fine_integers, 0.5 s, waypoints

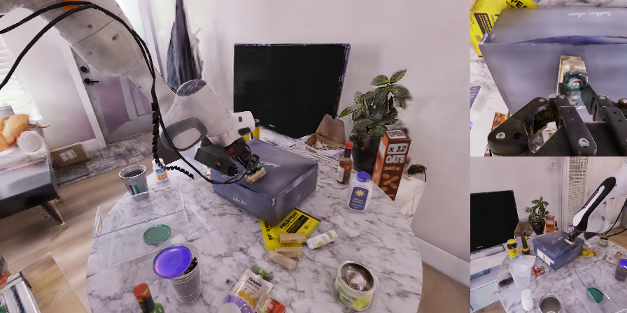R 672 -28 175, 50 -9 -86, 13 99 -2, 25. Camera 151 -423 575, 66 58 -47, 63 -77 -7
67249,-2781,17544,1618,26040,-781,2523

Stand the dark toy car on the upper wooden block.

67796,-2904,17298,1668,25963,-841,886
